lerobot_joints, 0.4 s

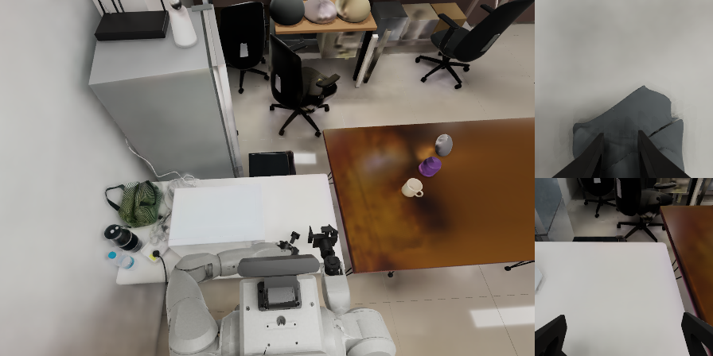R joints 32 -4 -2 126 -5 -27 1, 441 -234 264, 92 4 -38, 4 -100 -1, 89. L joints 38 22 -91 -89 93 34 -47, 391 -104 30, 20 -23 -95, -54 -84 9, 26. Camera 36 30 1490, 49 -2 -87, -4 -100 0
{"right_j1.pos": 31.9, "right_j2.pos": -4.5, "right_j3.pos": -2.4, "right_j4.pos": 126.3, "right_j5.pos": -5.4, "right_j6.pos": -26.9, "right_j7.pos": 0.7, "right_grip.pos": 99, "left_j1.pos": 38.4, "left_j2.pos": 21.9, "left_j3.pos": -91.5, "left_j4.pos": -88.6, "left_j5.pos": 93.2, "left_j6.pos": 33.9, "left_j7.pos": -47.2, "left_grip.pos": 29}

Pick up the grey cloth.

{"right_j1.pos": 31.9, "right_j2.pos": -4.5, "right_j3.pos": -2.4, "right_j4.pos": 126.3, "right_j5.pos": -5.4, "right_j6.pos": -26.9, "right_j7.pos": 0.7, "right_grip.pos": 99, "left_j1.pos": 38.2, "left_j2.pos": 21.9, "left_j3.pos": -91.7, "left_j4.pos": -88.2, "left_j5.pos": 93.0, "left_j6.pos": 33.7, "left_j7.pos": -46.9, "left_grip.pos": 0}
